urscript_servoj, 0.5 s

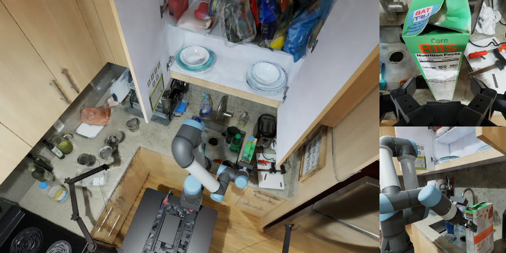R joints -279 -102 151 -136 -45 -93, 262 -308 383, 70 -8 -71, -12 -99 0, 85. Camera -444 -110 1876, 52 15 -84, 28 -96 0
servoj([-4.8738, -1.7795, 2.6299, -2.3754, -0.7900, -1.6317])
rq_move(0)

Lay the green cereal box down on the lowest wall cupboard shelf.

servoj([-4.7561, -1.5882, 2.6493, -2.7032, -0.7912, -1.4638])
rq_move(10)
